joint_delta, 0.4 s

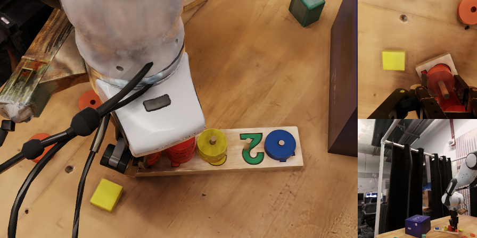R joints 3 21 -16 -118 7 139 -36, 576 -134 34, 0 -1 -100, -32 95 -1, 36. Camera 768 -289 581, -30 34 -89, 75 67 0

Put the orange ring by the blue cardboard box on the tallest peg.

R499496503493505502496470
